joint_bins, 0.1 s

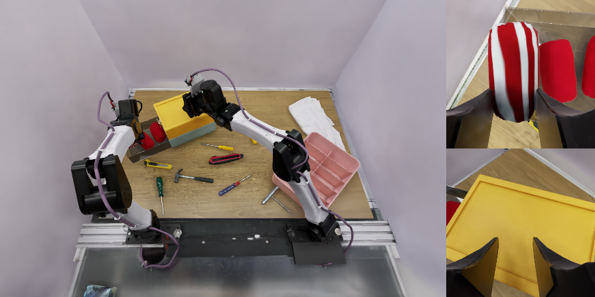R joints 44 136 123 -4 -5 2, 480 184 198, 63 72 -30, 74 -67 -6, 42. L joints 9 92 63 -24 -26 -12, 366 438 114, 46 53 -71, 56 -80 -24, 44. Camera -111 44 854, 50 -1 -87, -1 -100 0

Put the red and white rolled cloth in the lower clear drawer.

128 129 122 135 127 128 126 128 131 123 135 127 128 0
